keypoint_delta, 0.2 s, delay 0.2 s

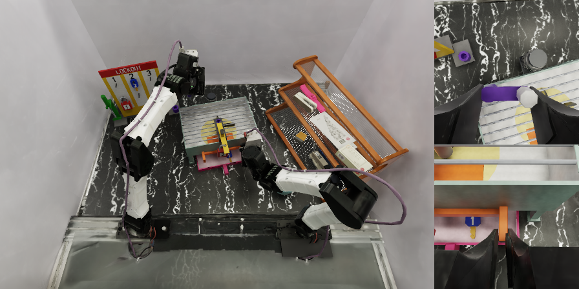R 100 873 490, -19 42 89, 98 0 20, 10. L -111 707 691, 6 62 78, 100 -3 -5, 57. Camera 962, -2 86 52, 100 2 0

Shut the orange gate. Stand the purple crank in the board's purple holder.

R499500504508499502488499498 L471514536413507504495502484
